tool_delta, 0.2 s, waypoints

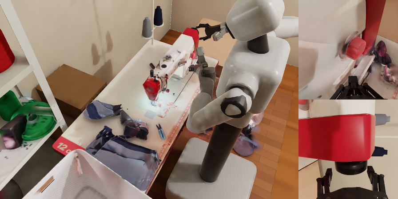R 312 889 1328, -86 43 28, -38 -90 22, 71. L 264 1014 1158, -19 48 86, 97 -1 23, 0. Camera 1080, 0 75 66, 100 1 0

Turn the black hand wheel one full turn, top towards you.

R502512500520500502501 L489496502501497501500
